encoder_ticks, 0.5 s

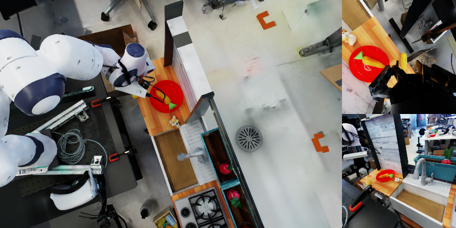R joints 22 42 -1 -120 -3 150 -33, 456 179 213, -20 -9 -98, -83 54 12, 62. Camera 534 -187 1388, 5 16 -99, 95 -31 0
2303,2527,2039,678,2012,3756,1668,62

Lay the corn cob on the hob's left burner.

2313,2579,2041,730,2013,3755,1680,62
